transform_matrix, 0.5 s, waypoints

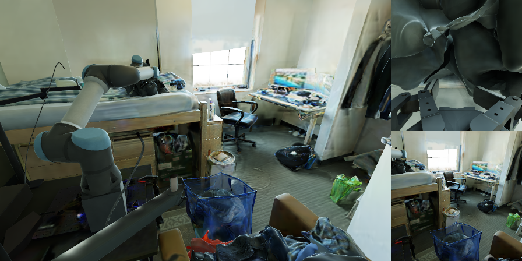R 948 -262 1167, 58 2 -81, 4 -100 0, 55. Camera -711 -129 1434, 85 -35 -39, -38 -93 0
matrix: 0.812 0.039 0.582 0.948 0.031 -0.999 0.025 -0.262 0.583 -0.002 -0.813 1.167; gripper: 0.055

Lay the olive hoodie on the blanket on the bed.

matrix: 0.815 0.036 0.579 0.929 0.029 -0.999 0.022 -0.265 0.579 -0.001 -0.815 1.201
